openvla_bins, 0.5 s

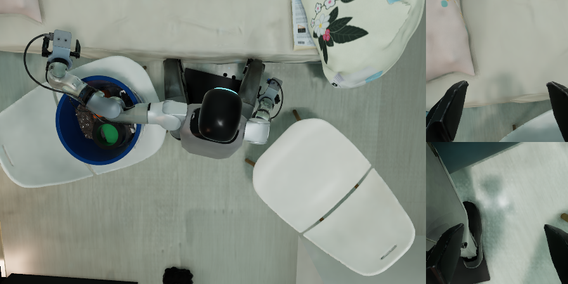R 259 -235 1621, 22 -53 82, 90 43 4, 78. L -499 -343 1161, -12 -85 51, 91 11 40, 78. Camera 1908, -1 18 -98

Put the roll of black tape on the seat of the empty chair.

128 128 128 128 128 128 255 116 226 106 98 126 99 255
